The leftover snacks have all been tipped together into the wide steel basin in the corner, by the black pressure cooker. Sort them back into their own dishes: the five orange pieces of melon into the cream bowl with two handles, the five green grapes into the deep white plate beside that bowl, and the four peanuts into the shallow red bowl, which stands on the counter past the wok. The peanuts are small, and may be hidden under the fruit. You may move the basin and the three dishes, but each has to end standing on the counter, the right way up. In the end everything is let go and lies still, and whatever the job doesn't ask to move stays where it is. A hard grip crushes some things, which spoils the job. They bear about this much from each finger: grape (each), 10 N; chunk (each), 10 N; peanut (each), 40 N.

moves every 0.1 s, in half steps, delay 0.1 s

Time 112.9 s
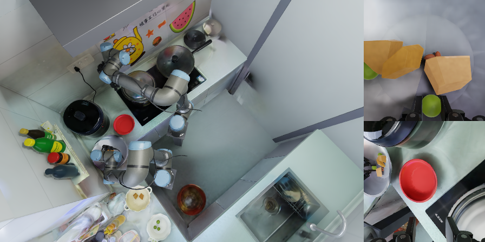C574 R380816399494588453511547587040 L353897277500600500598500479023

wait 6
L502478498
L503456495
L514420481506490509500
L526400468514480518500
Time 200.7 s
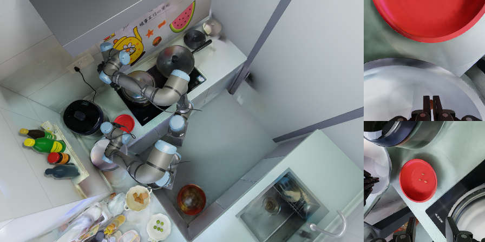C574 R380816399494588453511547587040 L370868314488599488598509482006

hold
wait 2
L518520570507512493500
L567560695520536478500
L597578741523544471500
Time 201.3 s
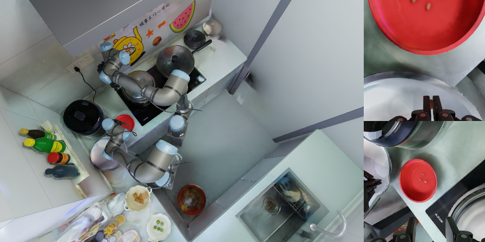C574 R380816399494588453511547587040 L374872327493599493596505474006

L570550653514528481500
L523516544503508495500
hold
hold
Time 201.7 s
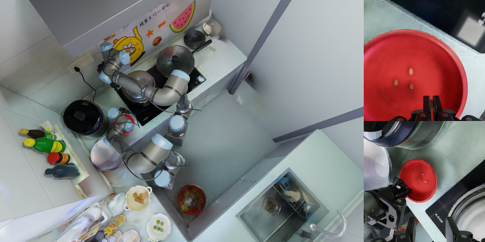C574 R380816399494588453511547587040 L382878346500600500593500463006

hold
hold
L498540502
L495612505
L496642503
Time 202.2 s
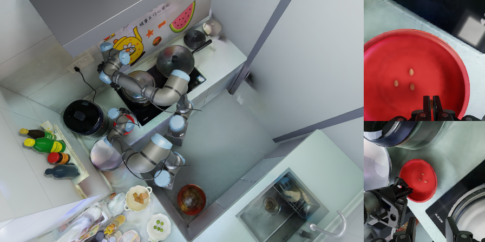C574 R380816399494588453511547587040 L382886347500600500593500462006

L500592500
L500526500
hold
hold
